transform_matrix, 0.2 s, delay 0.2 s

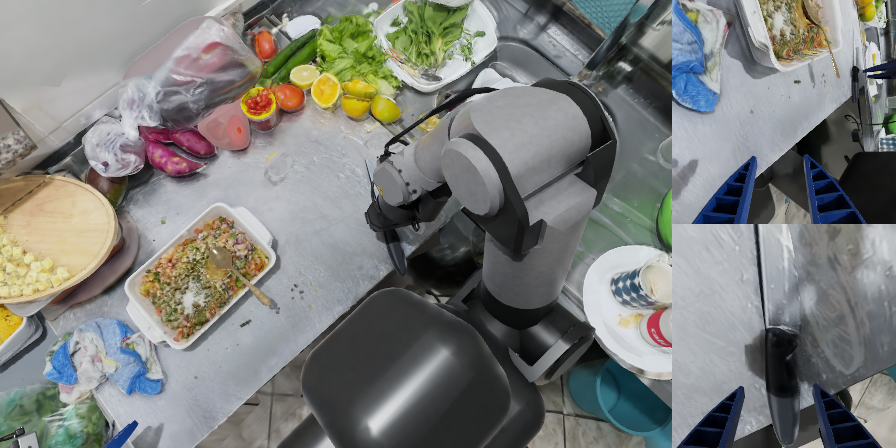R 227 -265 58, 0 0 -100, -52 -86 0, 50. L 271 337 134, 14 -82 -55, -21 -57 79, 36. Camera 123 -4 959, 20 -19 -96, -69 -73 0
right matrix: 0.856 -0.517 0.004 0.227 -0.517 -0.856 -0.004 -0.265 0.006 0.002 -1.000 0.058; gripper: 0.050
left matrix: 0.968 -0.207 0.140 0.271 -0.004 -0.571 -0.821 0.337 0.250 0.794 -0.554 0.134; gripper: 0.036

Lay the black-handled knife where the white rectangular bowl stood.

right matrix: 0.856 -0.517 -0.003 0.228 -0.517 -0.856 0.004 -0.267 -0.005 -0.002 -1.000 0.027
left matrix: 0.968 -0.207 0.139 0.271 -0.004 -0.572 -0.820 0.337 0.249 0.794 -0.555 0.134
